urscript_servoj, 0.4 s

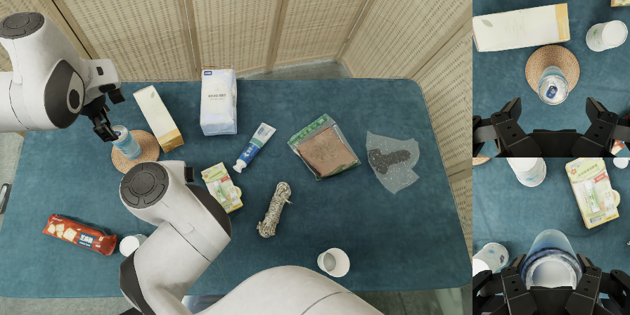R joints 69 -3 -24 -142 -1 140 0, 326 84 171, 0 0 -100, 3 -100 0, 62. L joints 0 9 2 -121 0 129 26, 565 275 214, -1 0 -100, -93 -37 1, 80. Camera 230 -35 876, 33 -2 -94, -3 -100 2
servoj([1.2102, -0.0449, -0.4126, -2.4858, -0.0259, 2.4452, 0.0022]) # right
rq_move(69) # right
servoj([0.0072, 0.1501, 0.0373, -2.1051, -0.0035, 2.2509, 0.4537]) # left
rq_move(14) # left

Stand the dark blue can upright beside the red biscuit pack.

servoj([1.2102, -0.0483, -0.4140, -2.4831, -0.0292, 2.4404, 0.0038]) # right
rq_move(190) # right
